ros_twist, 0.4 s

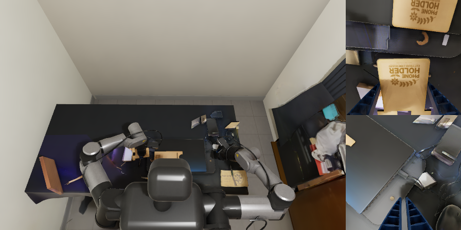R 368 -334 158, 40 35 -85, 66 -75 0, 6. L 380 169 96, -1 0 -100, -99 -14 1, 67. Camera -96 -41 1402, 51 0 -86, 1 -100 0

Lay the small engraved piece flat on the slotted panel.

right_twist: {linear: {x: 0.000, y: 0.000, z: 0.000}, angular: {x: 0.00, y: 0.00, z: 0.00}}
right_gripper: {position: 0.006}
left_twist: {linear: {x: -0.023, y: -0.274, z: 0.001}, angular: {x: 0.00, y: -0.01, z: -0.20}}
left_gripper: {position: 0.026}
